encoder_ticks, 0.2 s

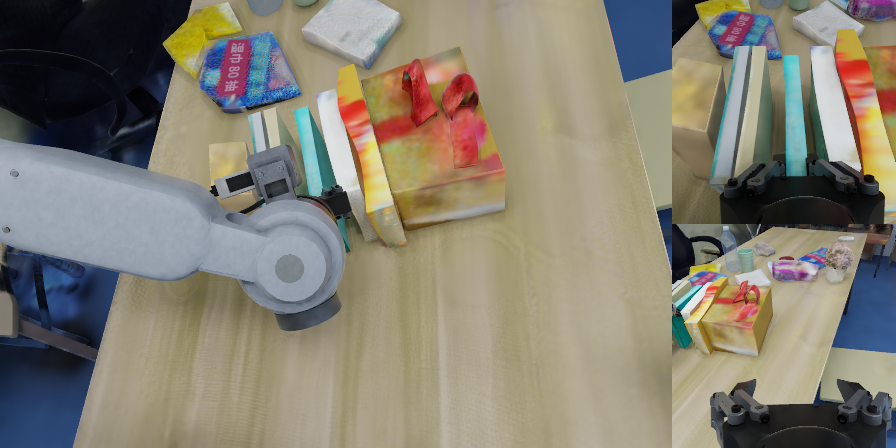R joints -131 50 110 122 52 -36 -55, 298 -451 260, 75 30 -58, 37 -93 -1, 90. L joints 143 81 -90 -105 -147 -33 -80, 503 -6 107, 65 17 -74, 25 -97 1, 18. Camera 133 -212 710, 46 26 -85, 6 -96 -26
552,2613,3298,3431,2638,1639,1427,90,3678,2973,1027,853,380,1668,1143,18

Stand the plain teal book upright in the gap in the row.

552,2613,3298,3431,2638,1639,1427,90,3683,2975,1031,852,381,1665,1143,0
